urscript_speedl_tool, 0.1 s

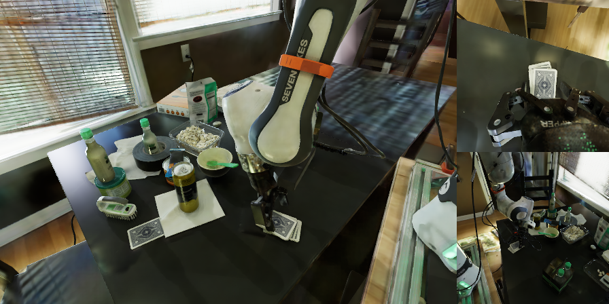R 110 498 375, 29 94 -19, -53 -1 -85, 88. Camera 526, -2 60 80, 100 4 0

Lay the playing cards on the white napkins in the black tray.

speedl(in_tool([-0.001, 0.000, -0.004, 0.00, 0.00, 0.00]), a=5)
rq_move(1)
